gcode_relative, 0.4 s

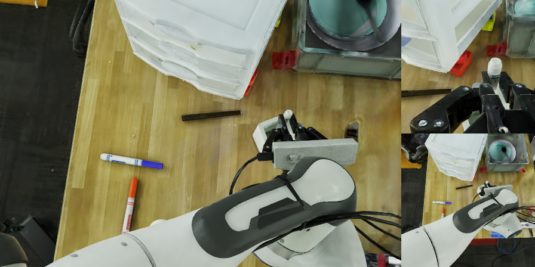R 793 -158 134, 53 67 -52, 75 -65 -7, 14. Camera 513 -197 955, 17 17 -97, 71 -70 0

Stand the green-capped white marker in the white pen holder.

G91 G1 X-0.4 Y-0.5 Z-8.2 A-0.3 B0.0 C0.2 S27.6
